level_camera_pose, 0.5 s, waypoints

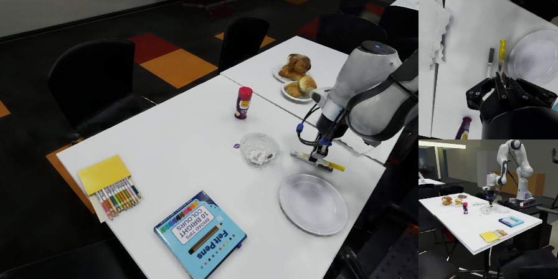R 360 540 482, 0 100 -1, -41 0 -91, 14. Camera 597, 5 71 70, 100 -7 0
R590635371500600499459500409014

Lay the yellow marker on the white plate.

R580632346500600500452500412000
